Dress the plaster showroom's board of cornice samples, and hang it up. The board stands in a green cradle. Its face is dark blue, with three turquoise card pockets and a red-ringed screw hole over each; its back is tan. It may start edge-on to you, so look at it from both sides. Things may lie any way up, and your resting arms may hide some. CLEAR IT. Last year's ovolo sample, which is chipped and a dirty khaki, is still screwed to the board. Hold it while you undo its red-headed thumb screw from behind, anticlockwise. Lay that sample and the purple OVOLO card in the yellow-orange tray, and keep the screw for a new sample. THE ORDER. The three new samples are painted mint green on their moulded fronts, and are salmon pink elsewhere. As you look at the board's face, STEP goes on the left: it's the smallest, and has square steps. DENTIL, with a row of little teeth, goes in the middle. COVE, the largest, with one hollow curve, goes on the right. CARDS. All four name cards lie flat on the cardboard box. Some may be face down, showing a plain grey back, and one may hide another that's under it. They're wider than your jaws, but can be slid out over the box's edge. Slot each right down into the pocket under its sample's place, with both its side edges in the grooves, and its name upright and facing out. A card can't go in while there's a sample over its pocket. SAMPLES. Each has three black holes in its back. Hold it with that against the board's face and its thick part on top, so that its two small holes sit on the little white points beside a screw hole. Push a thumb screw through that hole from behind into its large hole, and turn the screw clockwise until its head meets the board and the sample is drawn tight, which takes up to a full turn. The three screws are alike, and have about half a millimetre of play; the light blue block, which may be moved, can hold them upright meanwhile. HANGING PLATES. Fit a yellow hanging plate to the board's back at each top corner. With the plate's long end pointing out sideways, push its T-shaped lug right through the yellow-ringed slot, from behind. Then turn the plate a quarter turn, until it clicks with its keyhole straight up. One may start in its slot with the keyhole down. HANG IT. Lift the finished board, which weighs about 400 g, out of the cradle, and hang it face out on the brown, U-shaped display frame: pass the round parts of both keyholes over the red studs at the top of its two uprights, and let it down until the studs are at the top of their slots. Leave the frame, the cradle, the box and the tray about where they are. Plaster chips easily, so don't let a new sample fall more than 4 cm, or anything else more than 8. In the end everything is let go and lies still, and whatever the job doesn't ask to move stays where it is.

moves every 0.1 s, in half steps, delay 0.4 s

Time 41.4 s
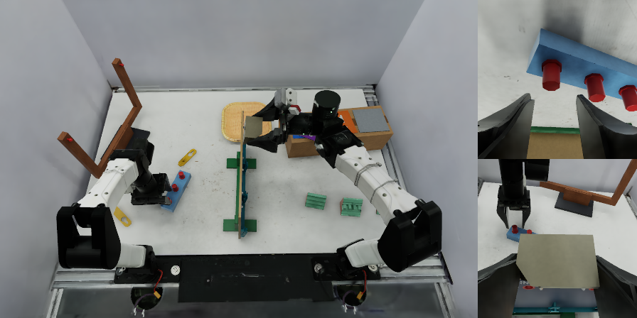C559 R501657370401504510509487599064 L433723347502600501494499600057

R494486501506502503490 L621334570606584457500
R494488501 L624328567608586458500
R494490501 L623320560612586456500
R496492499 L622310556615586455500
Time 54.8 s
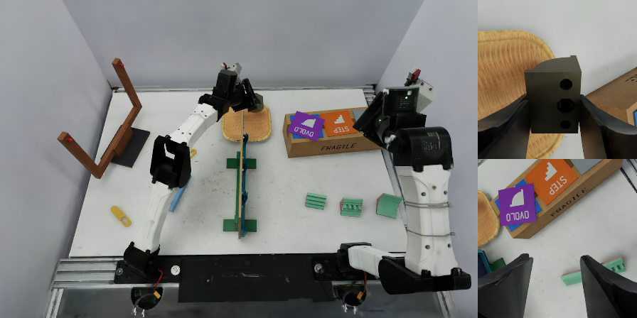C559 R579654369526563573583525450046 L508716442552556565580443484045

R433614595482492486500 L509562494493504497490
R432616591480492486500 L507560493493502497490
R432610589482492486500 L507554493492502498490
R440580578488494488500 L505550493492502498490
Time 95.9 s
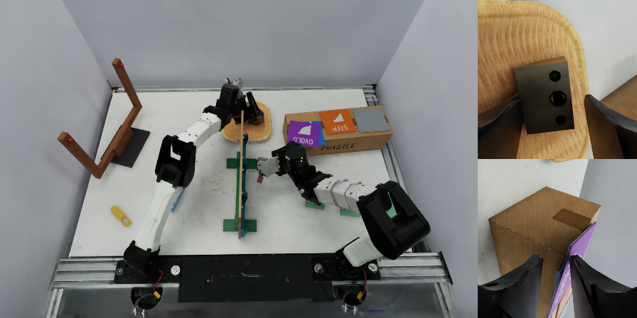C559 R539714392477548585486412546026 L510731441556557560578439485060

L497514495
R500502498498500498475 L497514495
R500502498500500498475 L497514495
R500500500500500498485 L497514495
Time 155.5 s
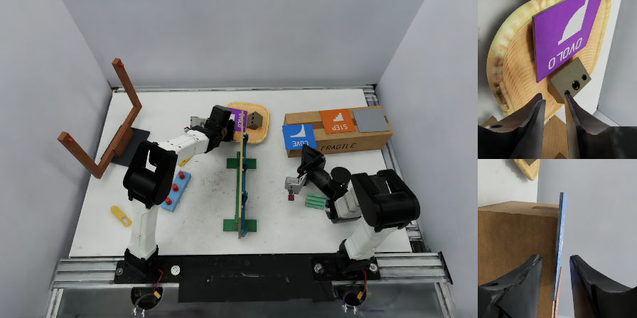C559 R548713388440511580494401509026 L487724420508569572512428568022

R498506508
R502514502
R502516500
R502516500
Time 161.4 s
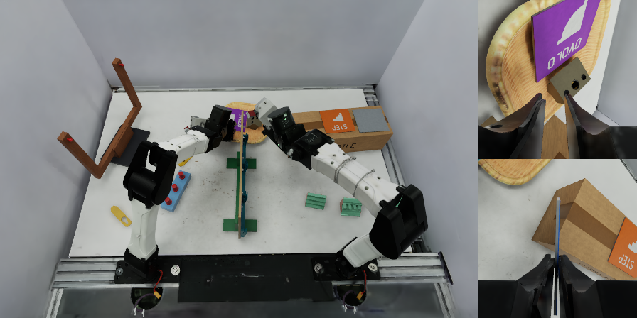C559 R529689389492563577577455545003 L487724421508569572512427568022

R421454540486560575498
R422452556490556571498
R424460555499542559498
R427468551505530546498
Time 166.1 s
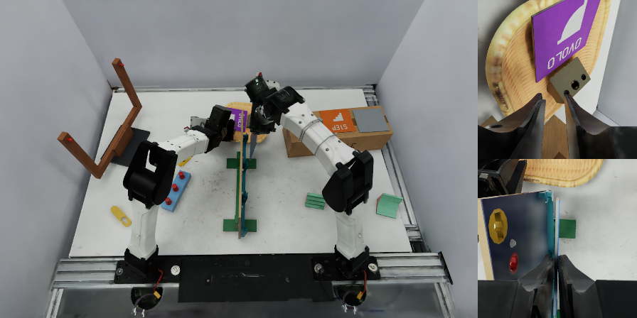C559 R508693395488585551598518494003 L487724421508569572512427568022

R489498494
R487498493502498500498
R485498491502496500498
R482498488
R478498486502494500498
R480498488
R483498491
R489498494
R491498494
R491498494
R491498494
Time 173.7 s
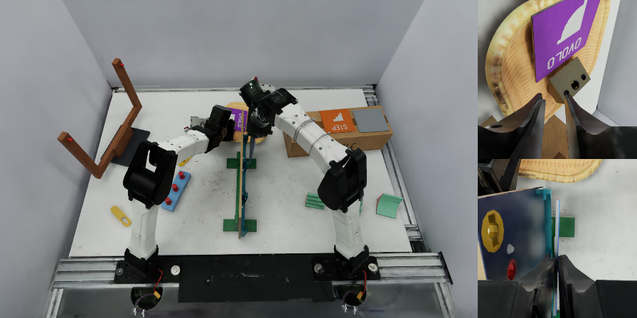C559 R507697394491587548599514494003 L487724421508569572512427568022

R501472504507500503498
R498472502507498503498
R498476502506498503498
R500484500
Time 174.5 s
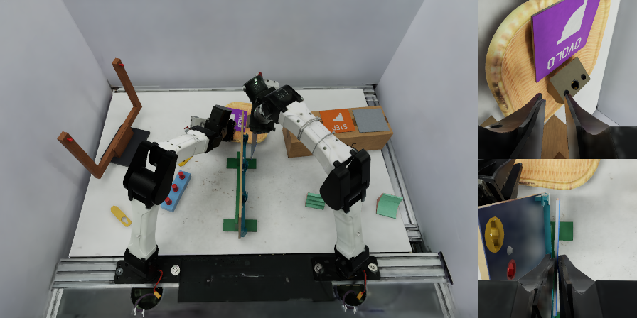C559 R509693396490585551598516492003 L487724421508569572512427568022

R500508500
R500508500
R500508500
R500508500
R500508500
R500508500
R500508500
R498508500
R500506500
R498506500
R498508498
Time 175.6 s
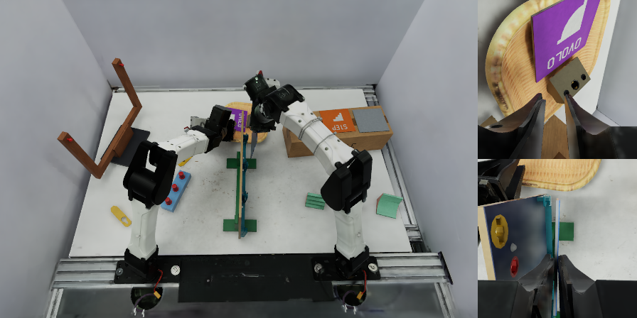C559 R509692396489585552598517493003 L487724421508569572512427568022

R495508495496498501498
R495508495495498503498
R493510493493496503498
R488510490493494503498
R484510487493494503498
R483510484493494503498
R481510484493494503498
R477510481493492503498
R474510479493492503498
R475510481495492503498
R479510482496494501498
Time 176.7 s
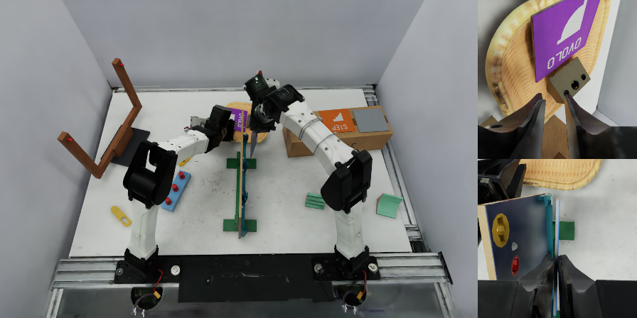C559 R509692396489585551598517494003 L487724421508569572512427568022

R483510484496494501498
R486510487496496501498
R486510487494496501498
R488510488496496501498
R488510488496496501498
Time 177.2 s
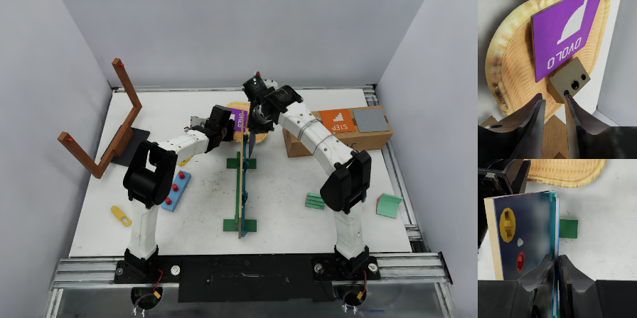C559 R507692395488585551598517495003 L487724421508569572512427568022

R492510490
R495508493
R501508496
R502508498
R502506498
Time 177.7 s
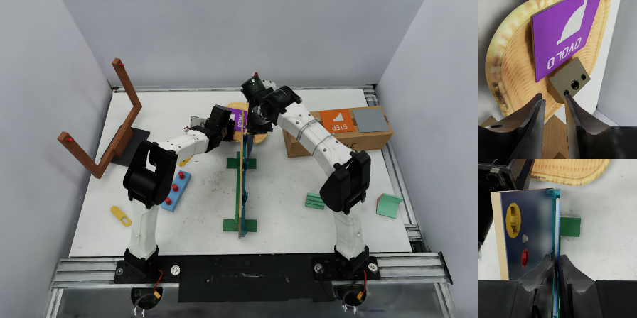C559 R506692394486585551598518497003 L487724421508569572512427568022

hold
hold
hold
R500504502
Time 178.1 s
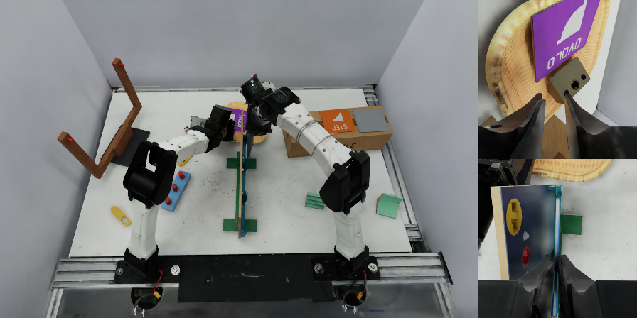C559 R505693393486586549598518497003 L487724421508569572512427568022

R498508502498500500498
R496514501
R496516501496500497498
R496514501
R496510501
R496506499
R498506500
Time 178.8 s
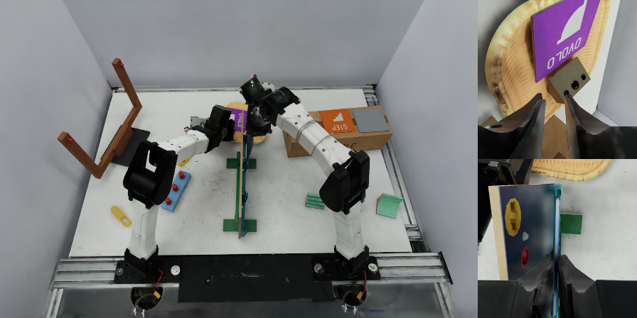C559 R505694393486586549598518497003 L487724421508569572512427568022

R498506500
R498506500
R498506500
R498506500
R498506500
R498506500
R500500500
R502496498
R504490499500500500498
R505486497
R504484499502500502498
R502484500
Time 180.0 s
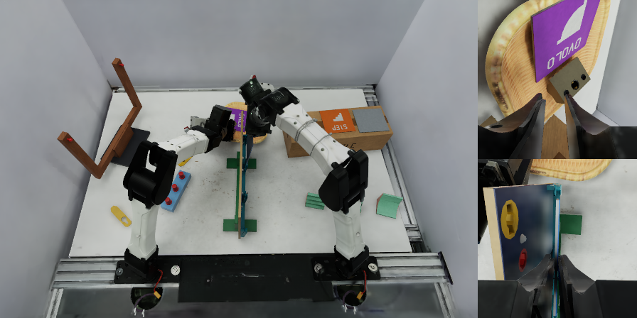C559 R505694393486586548598517497003 L487724421508569572512427568022

R508486500
R514486501
R522490500
R529492499500502502498
R529492497
R526492501500504500498
R527490507500506500498
R527490507500506498498
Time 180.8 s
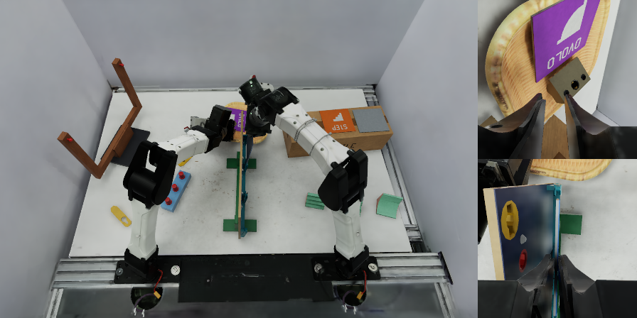C559 R505694393486587548598517497003 L487724421508569572512427568022

R528490514502508498498
R527488519502510500498
R524488521502510500498
R524488521504508501498
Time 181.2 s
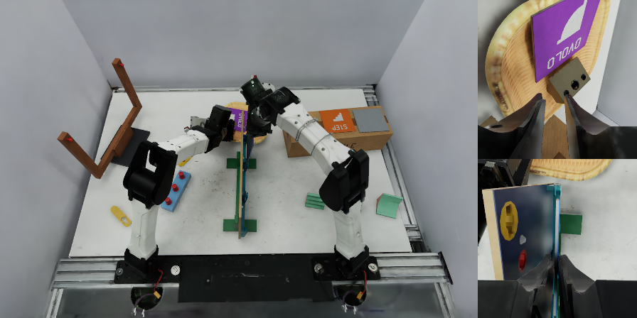C559 R506695393486587548598518497003 L487724421508569572512427568022

R523486519504508501498
R519484516504506501498
R518478514506506501498
R518478512506506501498
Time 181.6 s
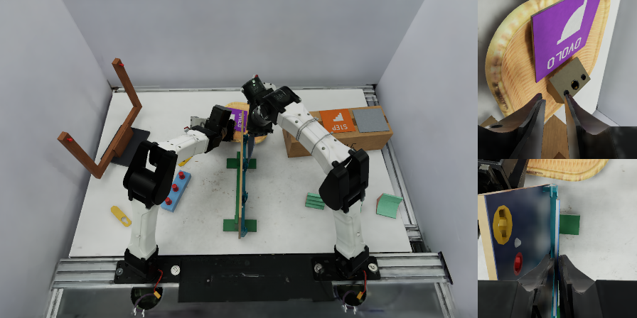C559 R506695394486587547598518496003 L487724421508569572512427568022

R518474512506506501498
R516474511508506502498
R513474509508504502498
R507476505506502501498
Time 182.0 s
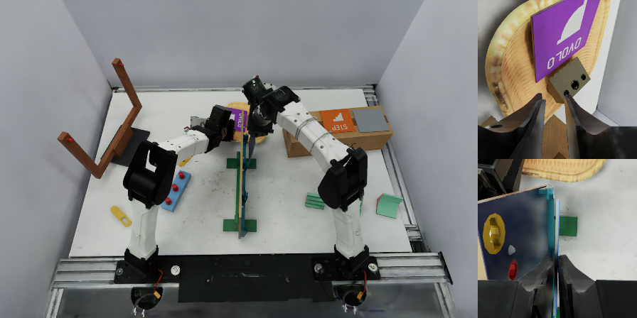C559 R507697394487588546598517495003 L487724421508569572512427568022

R502478502506502503498
R500478500
R502484498
R502488498
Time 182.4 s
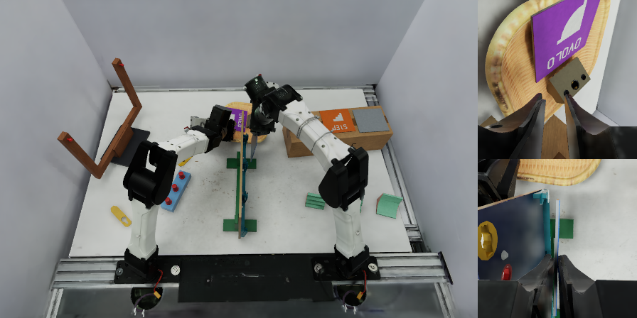C559 R509696396489588547598516493003 L487724421508569572512427568022

R500494498
hold
R500506500
R500508500
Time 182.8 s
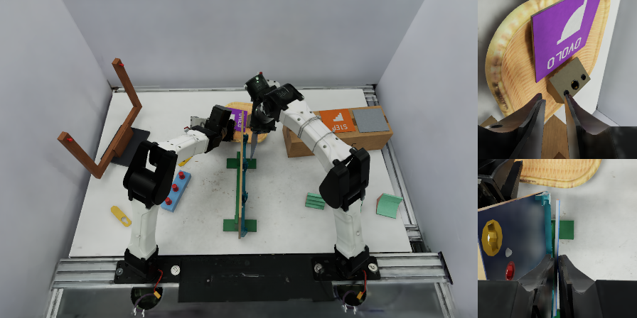C559 R509694396488587549598517493003 L487724421508569572512427568022

R500508500
R500508500
R500508500
R500506500
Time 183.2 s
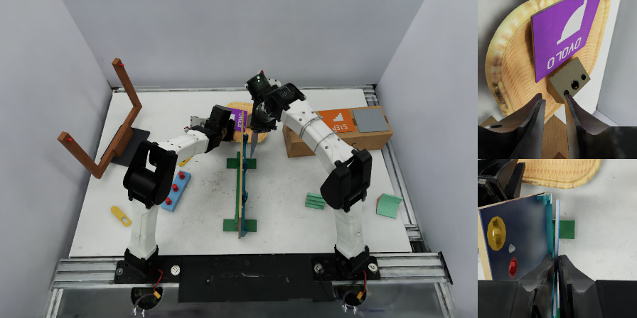C559 R509693396488586549598518493003 L487724421508569572512427568022

R500508500
R498508500
R498506500
R498506500
R498506500
R496506497498498500498
R493504495496496499498
R491504492494496499498
R489504492494494499498
R487504491494494499498
R483502491494492501498
R480502490496492501498
R476502487496490501498
R472502485496490501498
R468502484496488501498
R470502484496490501498
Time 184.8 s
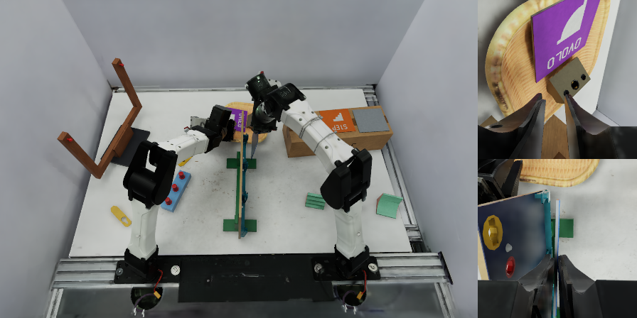C559 R510693395488587549598518492003 L487724421508569572512427568022

R476502487496490501498
R480502490496492501498
R481502492496492501498
R481502492496492501498
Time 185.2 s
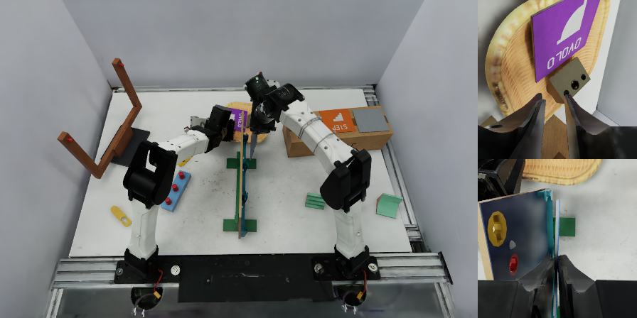C559 R508693395488587549598518494003 L487724421508569572512427568022

R481502492496492501498
R483504493496494501498
R489504492496494499498
R495504495
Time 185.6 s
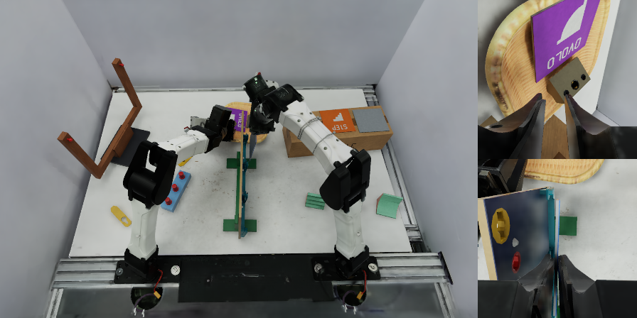C559 R508693394487587548598518494003 L487724421508569572512427568022

hold
hold
hold
hold
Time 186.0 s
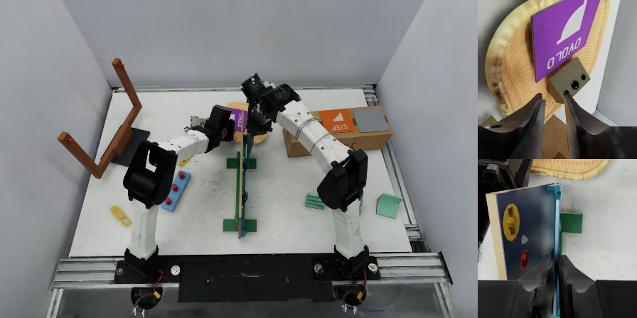C559 R505693393485587546598518496003 L487724421508569572512427568022

R500502502
R500506502
R498508502
R498512502498500498498
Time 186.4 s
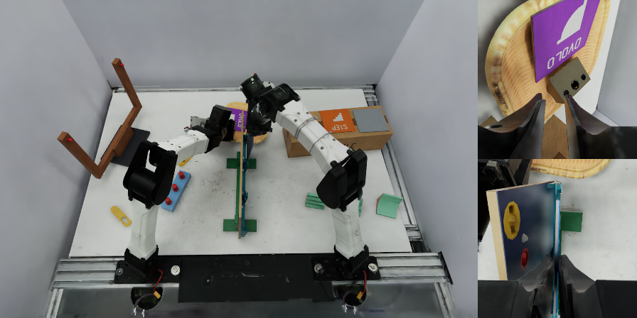C559 R505693393485588546598518497003 L487724421508569572512427568022

R498512502
R498512502
R498508500
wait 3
R493506507506502503498
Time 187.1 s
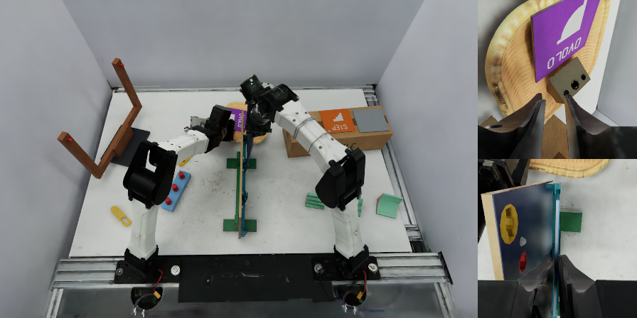C559 R505695393486588545598517497003 L487724421508569572512427568022

R488512512511502504498
R488522512511502504498
R490532510511504504498
R490534512509504504498
R490538508506504501498
R491542502
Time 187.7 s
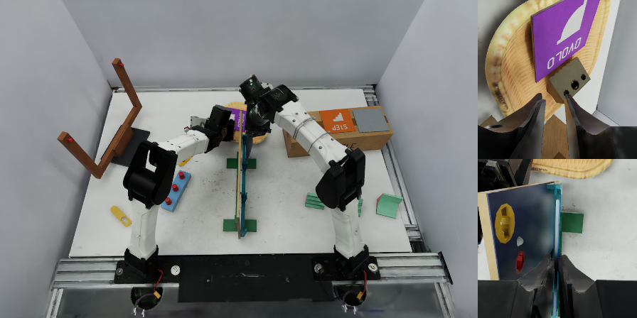C559 R505695393485587546598518498003 L487724421508569572512427568022

R493546497498502498498
R492548488
R493552482493500497498
R494548478490500498498
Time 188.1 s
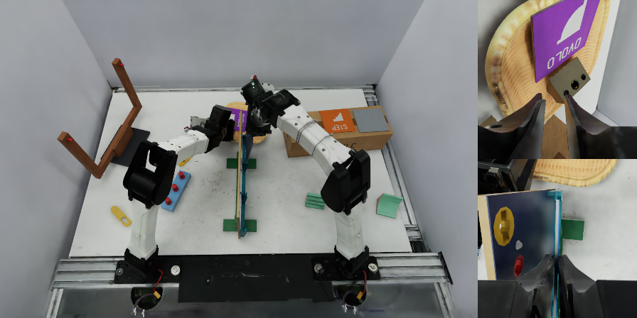C559 R505695395484585551598519498003 L487724421508569572512427568022

R495546475488498498498
R495544473486498497498
R497542471487498495498
R498542469487498495514
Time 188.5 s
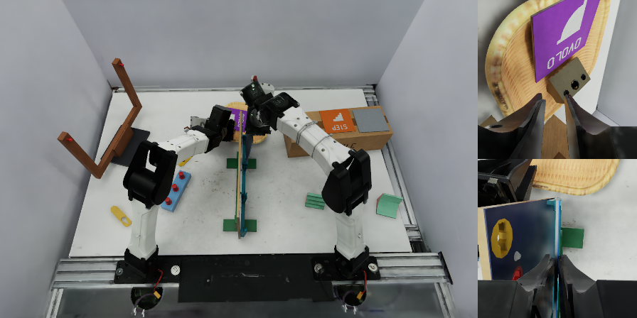C559 R505697397485583554598519498003 L487724421508569572512427568022

R498542469487498495510
R498538469486498497508
R502510490494502501500
R513500507
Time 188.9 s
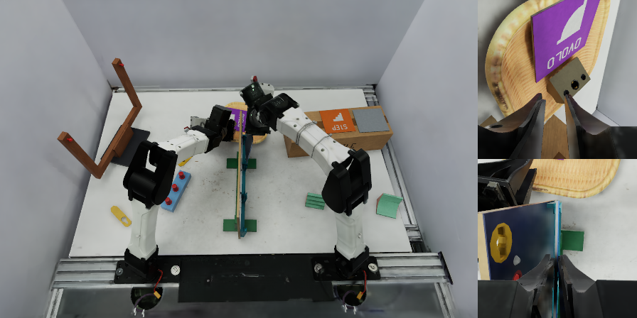C559 R504697397485582555598519498003 L487724421508569572512427568022

R512496510
R511494514502506500500
R510494514
R506494511
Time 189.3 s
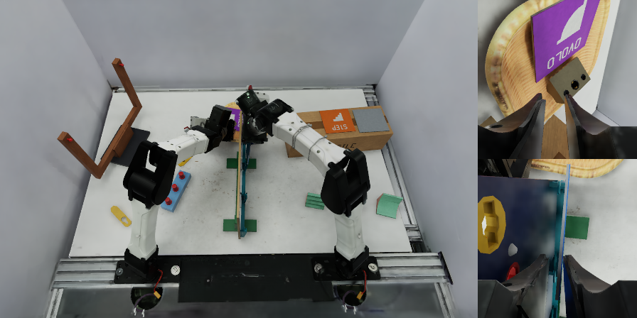C559 R502703391484586548598518500013 L487724421508569572512427568022

R506494511
R502494511
R500494508
R498494508
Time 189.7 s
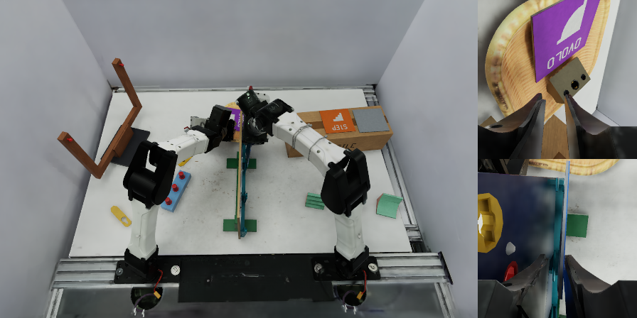C559 R503703391485587548598518499013 L487724421508569572512427568022

R499492506
R499490506
R499490506
R499490506
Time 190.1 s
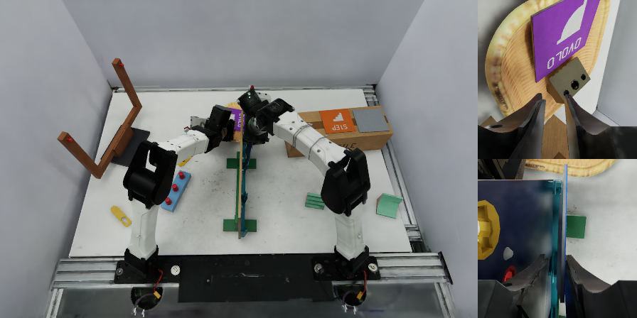C559 R503704392485587547598518498013 L487724421508569572512427568022

R499494504
hold
hold
R500504498
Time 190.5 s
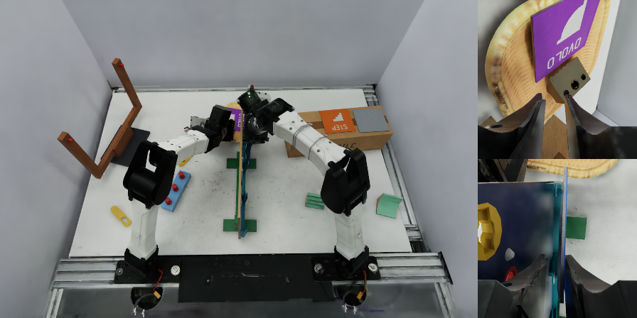C559 R503703392485586548598518498013 L487724421508569572512427568022

R500504498
R500504498
R500504498
R500504498
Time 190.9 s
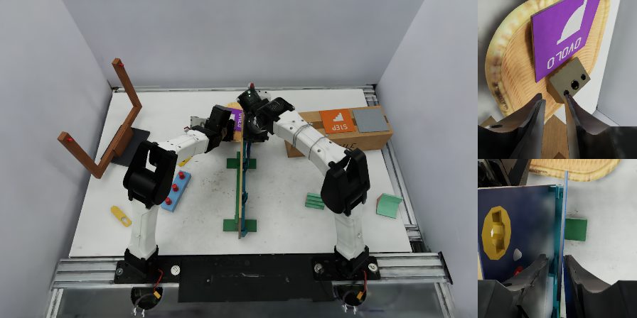C559 R503702393485586549598518498013 L487724421508569572512427568022

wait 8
R504504499
R507504497
R507504497500500500488
R507504497500500500488
R507502497500500500495
R503500496
R501500496
R501500496
R501500496
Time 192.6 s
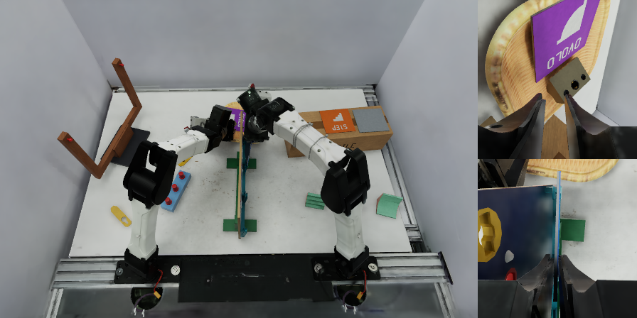C559 R504703393486586549598518497003 L487724421508569572512427568022

R501500494
R501500494
R501500496
R501500496
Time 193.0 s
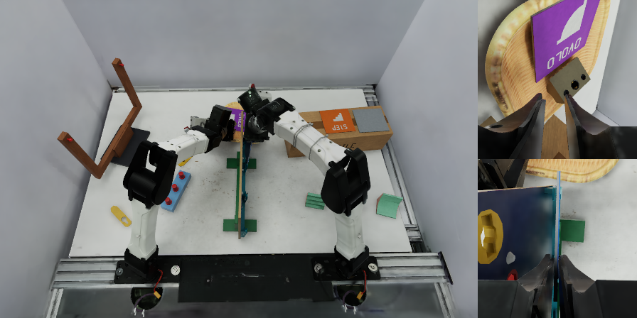C559 R504703393486586550598518497003 L487724421508569572512427568022

R501500496
R501500496
hold
hold
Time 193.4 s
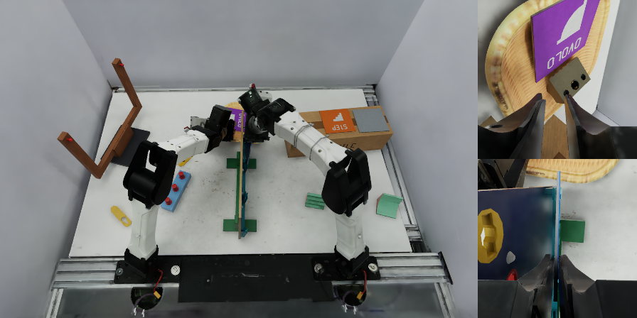C559 R504703393485585550598518497003 L487724421508569572512427568022

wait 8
R505492493496498497498 L508476477498516489521
R510484490 L517452454498530479521
R507470495 L506412424498540467514
R504460499502498500498 L491370407503544462500
R515456497 L478342402508546457500
R523458498506498503498 L477336398511548455500
R528452501509498506498 L482354391506552456500
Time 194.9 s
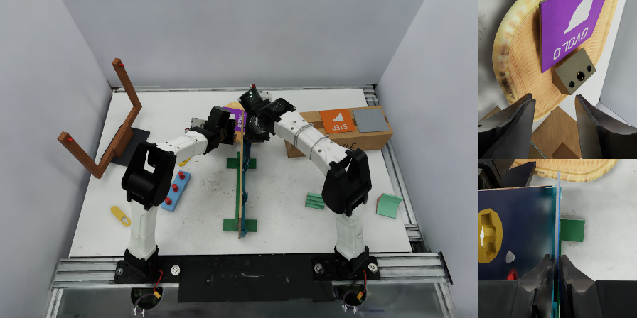C559 R504703393485586549598518497003 L488724416516571569512429569042

R535444501513498507498 L485374385502554458500
R529446499512498510498 L485384379498554459500
R518450501513498515498 L483386377498554459500
R508438520515504529498 L481380374500554459500
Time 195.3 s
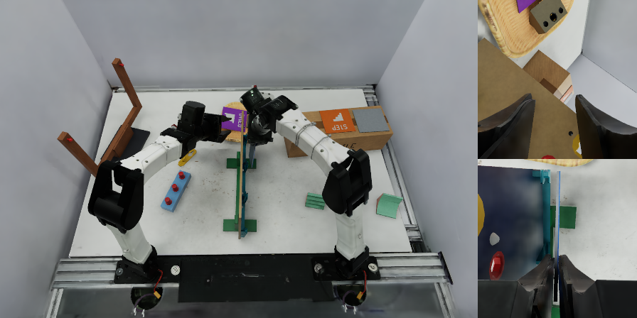C559 R508701389488589544599515497003 L483699405541560568507423564042

R503426537518510544498 L481374376500554457500
R517390560527518560498 L477374388504548460500
R531362573533526573498 L472370403507542463500
R543334575540526579498 L490392425508536471500
